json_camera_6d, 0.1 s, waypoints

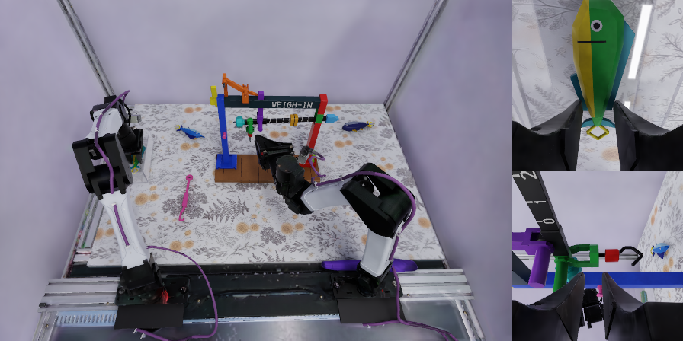R 12 -96 920, -20 -80 56, -4 58 82, 20. L -439 -40 1064, -4 39 92, 100 -6 7, 31. Camera 899, 2 -57 -82
{"right": {"position": [0.012, -0.096, 0.920], "rotation": [0.978, -0.144, 0.150, -0.041, 0.578, 0.815], "gripper": 0.020}, "left": {"position": [-0.439, -0.040, 1.064], "rotation": [-0.084, -0.920, 0.384, 0.996, -0.062, 0.070], "gripper": 0.031}}

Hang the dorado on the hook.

{"right": {"position": [0.012, -0.096, 0.920], "rotation": [0.977, -0.145, 0.155, -0.045, 0.574, 0.817], "gripper": 0.018}, "left": {"position": [-0.438, -0.069, 1.013], "rotation": [-0.073, -0.933, 0.352, 0.996, -0.048, 0.077], "gripper": 0.000}}
